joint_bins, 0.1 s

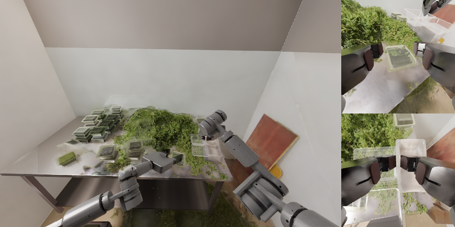R joints 152 -99 52 60 6 -92 -135, 792 -300 157, 55 -12 -83, -20 -98 0, 17. L joints -101 -88 154 -97 23 48 -47, 671 -42 109, 71 -51 -49, -55 -83 8, 101. Torso joints 352. Base. Camera 50 1 816, 87 -1 -49, 0 -100 2

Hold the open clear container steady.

125 124 125 134 128 126 126 43 136 144 118 134 128 83 131 252 128 128 128 128
